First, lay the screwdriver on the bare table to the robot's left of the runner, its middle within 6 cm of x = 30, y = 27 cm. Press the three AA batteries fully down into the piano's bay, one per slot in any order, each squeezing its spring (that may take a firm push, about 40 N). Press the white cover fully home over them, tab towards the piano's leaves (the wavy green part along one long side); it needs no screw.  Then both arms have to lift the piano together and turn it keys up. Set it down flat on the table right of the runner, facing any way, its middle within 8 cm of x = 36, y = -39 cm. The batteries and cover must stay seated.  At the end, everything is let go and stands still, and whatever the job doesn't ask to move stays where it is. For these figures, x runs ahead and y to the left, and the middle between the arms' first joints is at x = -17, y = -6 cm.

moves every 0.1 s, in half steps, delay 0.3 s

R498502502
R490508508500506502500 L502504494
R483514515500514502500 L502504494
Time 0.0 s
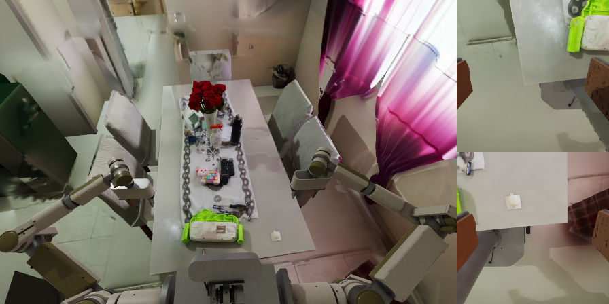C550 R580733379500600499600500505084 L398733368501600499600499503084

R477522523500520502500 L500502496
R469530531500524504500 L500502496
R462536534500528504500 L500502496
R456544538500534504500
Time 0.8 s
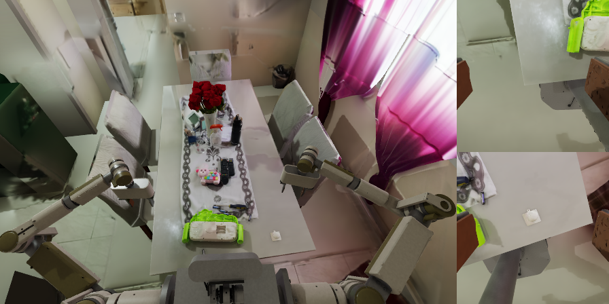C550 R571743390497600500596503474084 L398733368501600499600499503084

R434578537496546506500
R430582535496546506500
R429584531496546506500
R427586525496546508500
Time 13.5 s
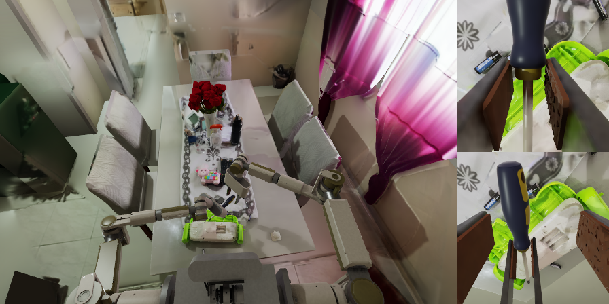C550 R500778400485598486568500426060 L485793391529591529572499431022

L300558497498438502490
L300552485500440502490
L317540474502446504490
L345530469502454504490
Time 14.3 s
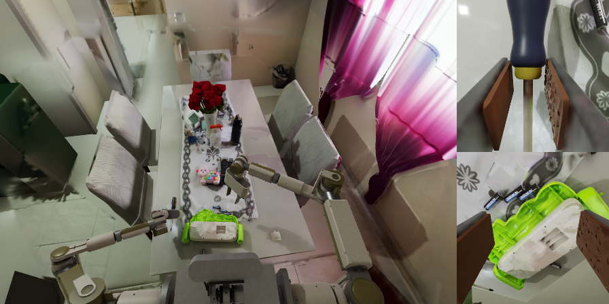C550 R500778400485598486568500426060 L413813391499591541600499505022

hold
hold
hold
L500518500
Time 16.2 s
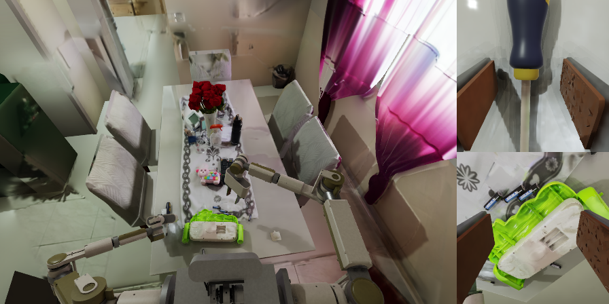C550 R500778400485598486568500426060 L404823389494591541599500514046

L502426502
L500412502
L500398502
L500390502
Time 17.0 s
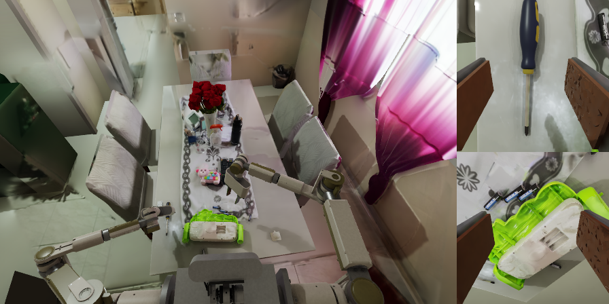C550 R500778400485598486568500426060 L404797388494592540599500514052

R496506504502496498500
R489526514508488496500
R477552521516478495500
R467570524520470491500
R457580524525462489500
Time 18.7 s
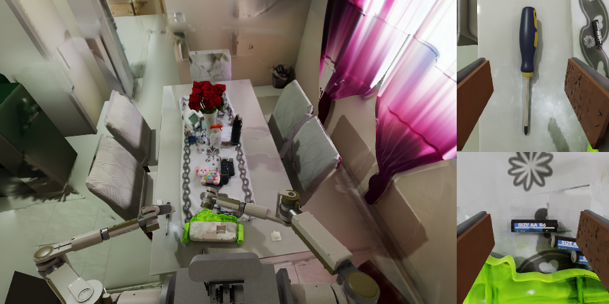C550 R476811409503597526600500492060 L405794389495591541599500514052

R500512500500502500500
R500524502
R498528500500504500500
R498524500
R500524498
R500526498
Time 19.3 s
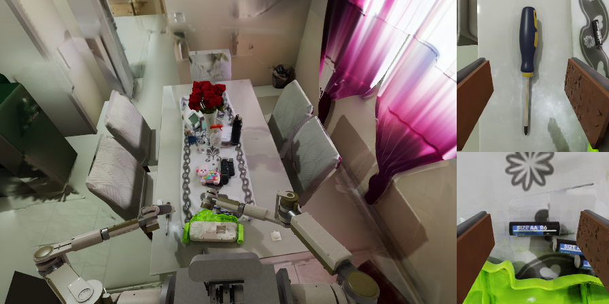C550 R476814409503597526600500490060 L405794389495591541599500514052

R500524498
R500520498
R500520498
R500516498
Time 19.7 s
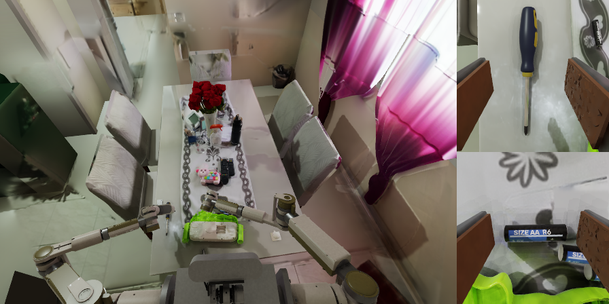C550 R476820409503596526599500489060 L405794389495591541599500514052

R500512500
R500506500500500500479
R500500500500500500500
R500500500500500500511
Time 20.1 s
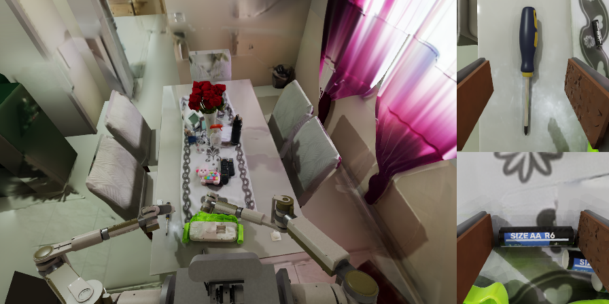C550 R476823409504596527600499491060 L405794389495591541599500514052

R496506498500502502511
R504500500500500500505
R494510498
hold
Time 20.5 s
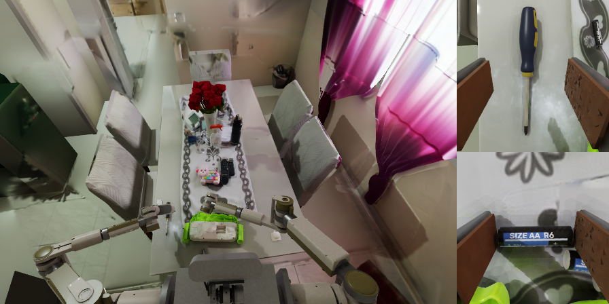C550 R476823409504596527600498491057 L405794389495591541599500514052

hold
hold
R502500500500502500480
R502500500500502500480
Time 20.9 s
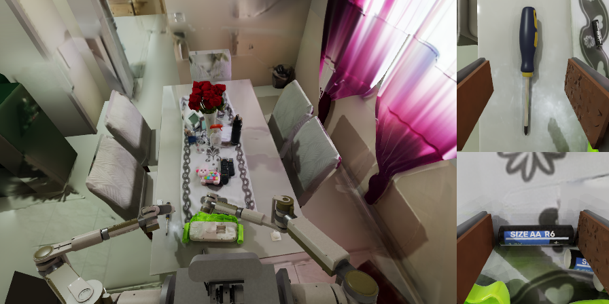C550 R476823409503596527600499491059 L405794389495591541599500514052

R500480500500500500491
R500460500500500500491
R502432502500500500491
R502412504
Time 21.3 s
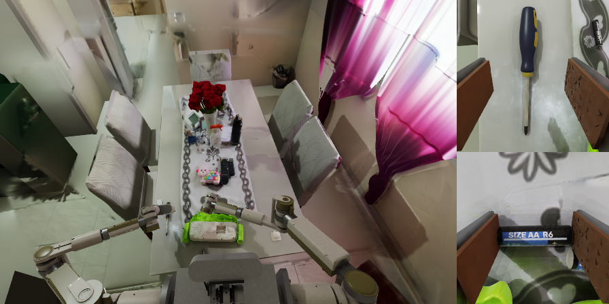C550 R475822409503596527600500490050 L405794389495591541599500514052

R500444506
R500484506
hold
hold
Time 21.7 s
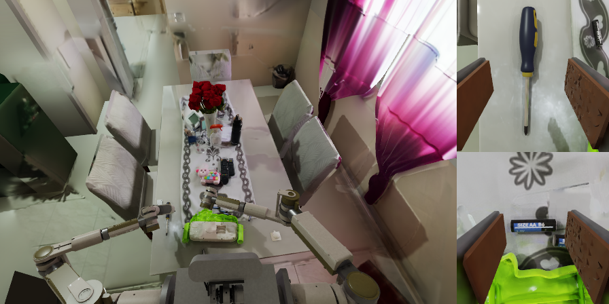C550 R476809409503596526600500491042 L405794389495591541599500514052

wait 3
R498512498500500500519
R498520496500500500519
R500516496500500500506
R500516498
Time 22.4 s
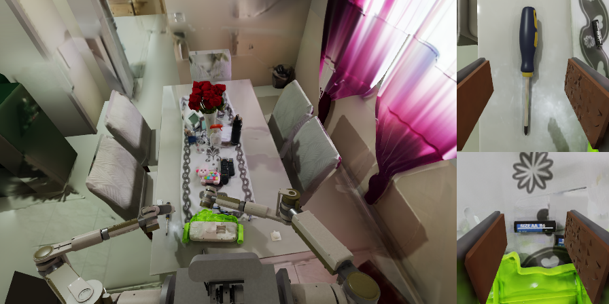C550 R475808409503596527600500491041 L405794389495591541599500514052

R500518500
R500518498
R500516498
R500514500
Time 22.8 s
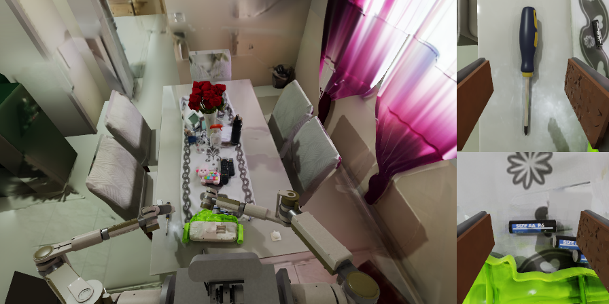C550 R476812408503596526599500490060 L405794389495591541599500514052

R500512500
R500512498
R500512498
R500510500
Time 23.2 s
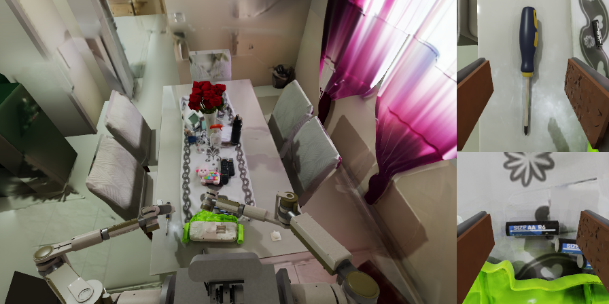C550 R476815408503597526599500490060 L405794389495591541599500514052

R500508500
R500508500
R498508498
R500506500
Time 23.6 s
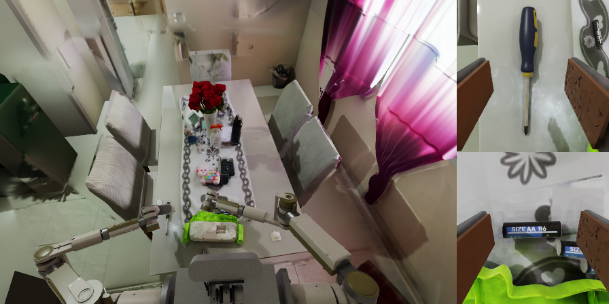C550 R476818408503597526599500490060 L405794389495591541599500514052

R500506500
R500504500
R500504500
R500504500
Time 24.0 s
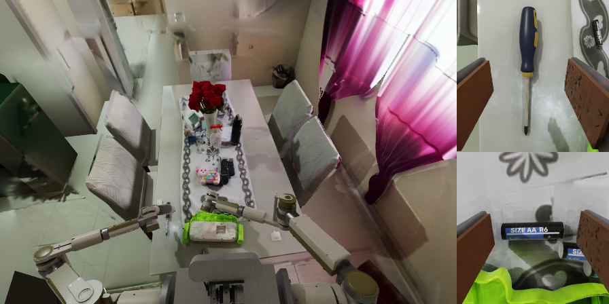C550 R476819408503597526599500490060 L405794389495591541599500514052

R500504498
R500504498
R500506500
R500506500
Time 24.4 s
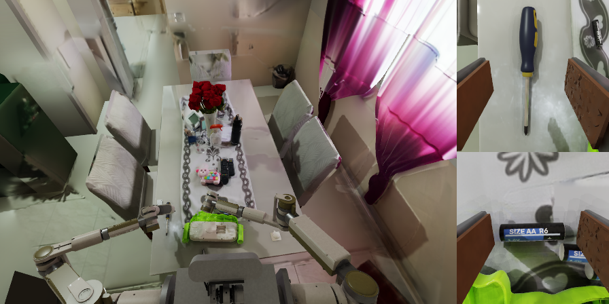C550 R476820408503597526599500490060 L405794389495591541599500514052

R500504500
R500504500
R498504500
R500504500
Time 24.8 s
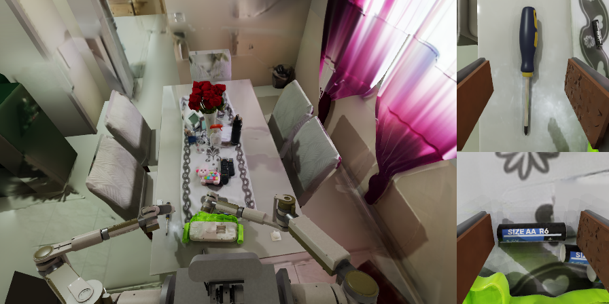C550 R476821408503597526599500490060 L405794389495591541599500514052

hold
hold
hold
hold
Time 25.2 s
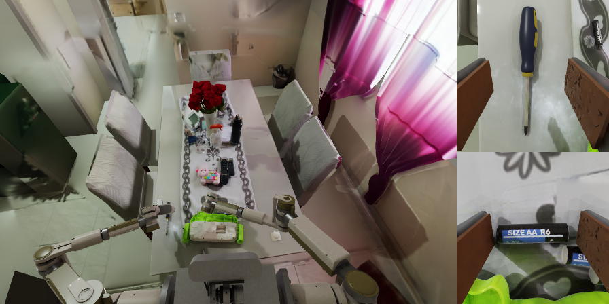C550 R476822408503597526599500490060 L405794389495591541599500514052

R498502500
R498504502
hold
R498502500
R498504500
hold
R500502500
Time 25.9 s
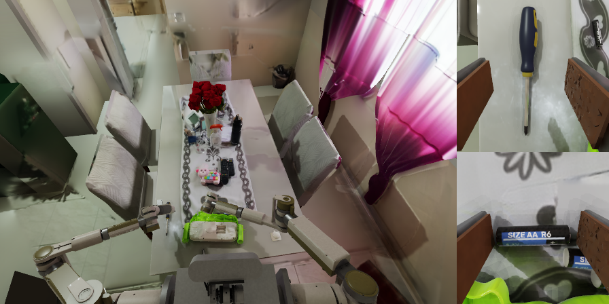C550 R476822409503597526599500490060 L405794389495591541599500514052

R500504500
hold
R500500500
hold
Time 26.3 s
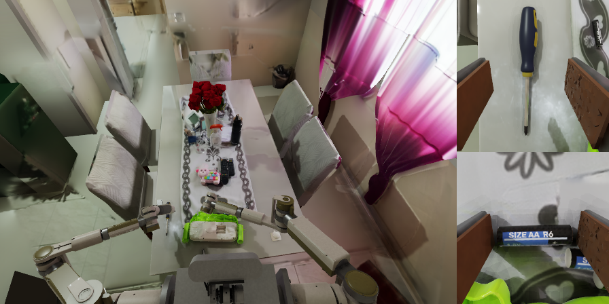C550 R476823409503597526600500490060 L405794389495591541599500514052

R500500498
R502498498
hold
hold
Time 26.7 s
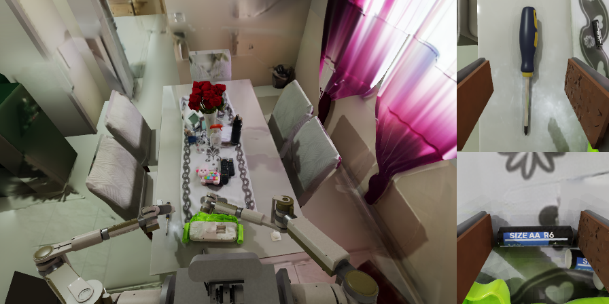C550 R475823409503596526600499491060 L405794389495591541599500514052

hold
R500498500500500500477
R500498500500500500477
R500500500500500500489
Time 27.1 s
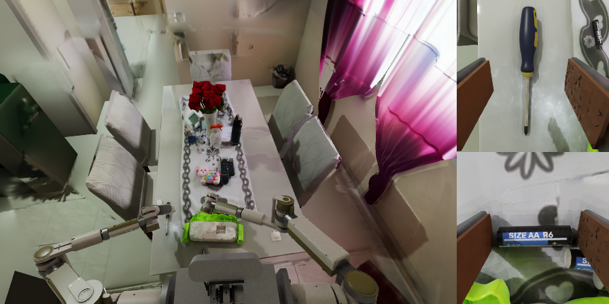C550 R476823409503596526600500490060 L405794389495591541599500514052

R500500500500500500489
R500500500500500500489
R498494500
R500490500
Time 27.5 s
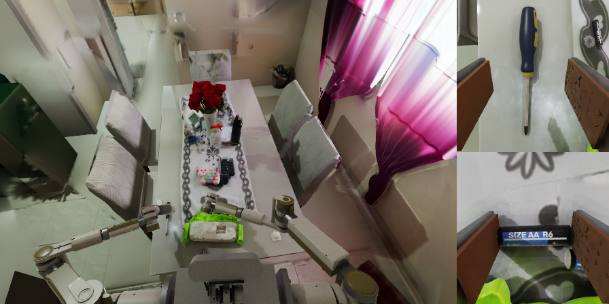C550 R476823408503596526600500490050 L405794389495591541599500514052

R500478500
R500468500
R500440502
R500416502
R500446506
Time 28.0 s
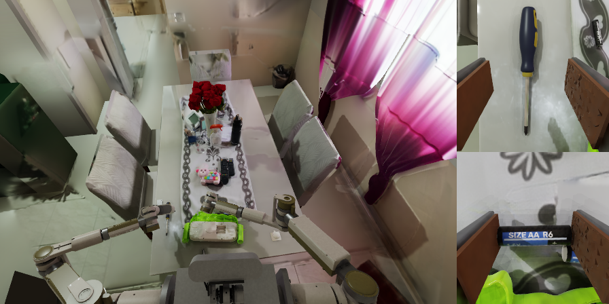C550 R475820408503596526600500490050 L405794389495591541599500514052

R502484506
hold
hold
hold
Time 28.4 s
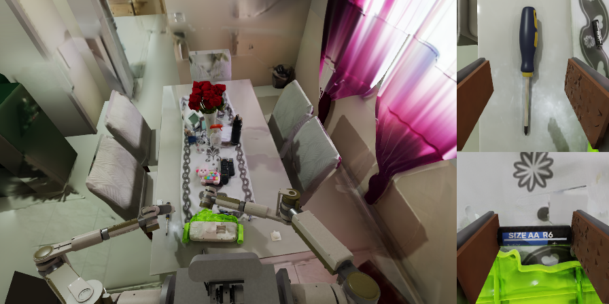C550 R475807408503596527600500491050 L405794389495591541599500514052

hold
R501502486496498500490
R506506446488496501490
R515506403480494503490
R530502377474492503490
R540496370472492501490
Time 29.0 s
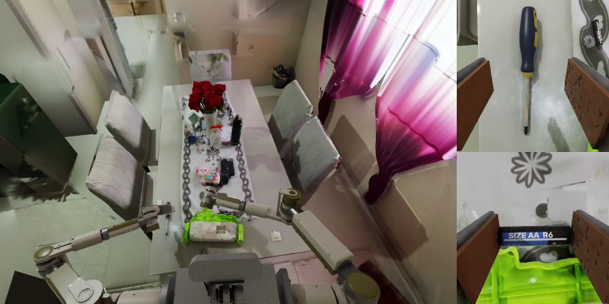C550 R476808405502597524600500491050 L405794389495591541599500514052

R543492386476492499490
R531494427486494499490
R513498473
R502500496
